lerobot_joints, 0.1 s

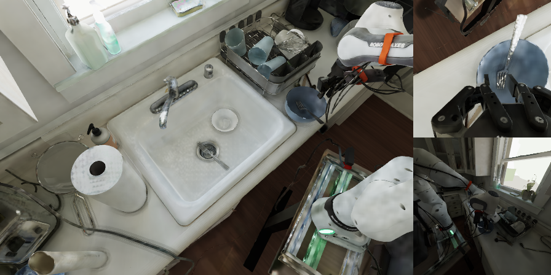R joints -15 -14 -42 -139 -5 122 -8, 242 -357 123, -1 13 -99, 70 71 9, 32. Camera 335 373 835, 24 -39 -89, -84 -55 1
{"j1.pos": -14.8, "j2.pos": -13.7, "j3.pos": -42.2, "j4.pos": -138.8, "j5.pos": -5.4, "j6.pos": 121.7, "j7.pos": -7.6, "grip.pos": 38}

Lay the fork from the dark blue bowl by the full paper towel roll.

{"j1.pos": -13.8, "j2.pos": -11.4, "j3.pos": -39.4, "j4.pos": -137.0, "j5.pos": -6.8, "j6.pos": 117.0, "j7.pos": -3.1, "grip.pos": 37}
